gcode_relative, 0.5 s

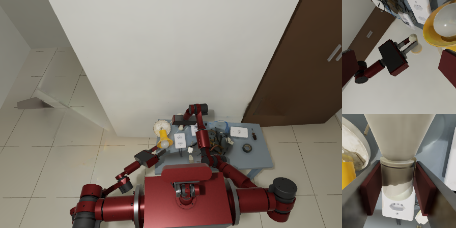R 592 -37 114, 20 18 -96, 2 -98 -18, 32. L 389 115 177, 60 -77 -20, 53 58 -62, 92. Camera -166 41 1382, 56 -1 -83, -5 -100 -3

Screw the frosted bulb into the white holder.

T1 G91 G1 X18.9 Y-4.8 Z-64.9 A2.8 B1.5 C-21.2 S0.0
T2 G91 G1 X0.0 Y0.0 Z0.0 A0.2 B-0.2 C0.0 S91.8
